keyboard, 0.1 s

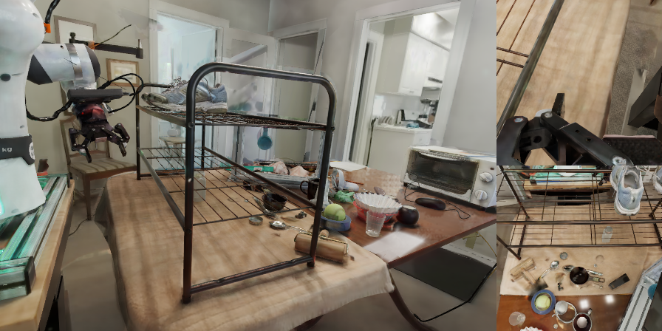R -386 179 740, 51 76 -40, -70 11 -70, 89. Camera 358, 1 23 97, 100 -7 0

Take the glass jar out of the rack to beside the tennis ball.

> d7 f17 w8 k2 q5 l1 x1
